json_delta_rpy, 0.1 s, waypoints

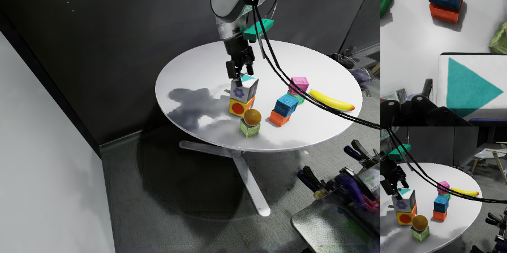R 611 126 151, -34 -18 -92, -44 90 -1, 88. Camera 142 540 540, 66 -24 -71, -42 -90 -9

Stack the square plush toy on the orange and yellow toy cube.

{"arm": {"position": {"x": -4.5, "y": -0.1, "z": 72.0}, "rotation": {"roll": 0.5, "pitch": -0.3, "yaw": -0.2}}}
